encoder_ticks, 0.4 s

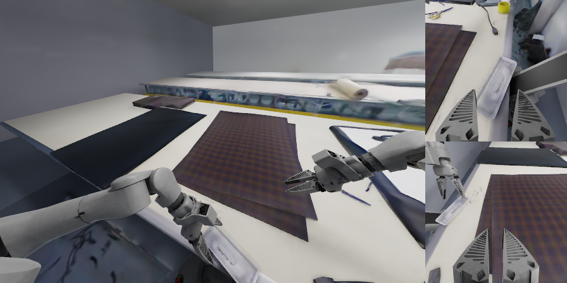R joints -104 -73 53 -118 32 -27 69, 370 -295 166, 21 57 -79, 94 -34 1, 39. L joints 37 67 40 -153 -7 52 -64, 206 30 63, -17 -49 -86, -96 28 3, 110. Base. Camera 53 26 633, 82 2 -57, 1 -100 -2
861,1221,2648,701,2409,1735,2835,39,2464,2809,2506,302,1964,2642,1316,110,0,0,2048

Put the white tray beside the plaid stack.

838,1149,2662,719,2358,1723,2867,39,2229,2714,2789,317,2098,2650,1220,110,0,0,2048
